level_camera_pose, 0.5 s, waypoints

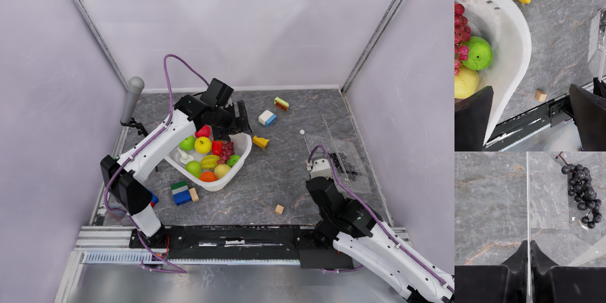R 307 729 282, 16 54 83, 92 -38 7, 2. L 21 619 424, 47 80 38, 87 -49 -5, 81. Camera 853, -3 87 50, 100 3 0
R577682320516554583592462507002 L505655356547580538587451495081

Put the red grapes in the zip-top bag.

R577682320516554583592462507000 L490665358533586538594467491081
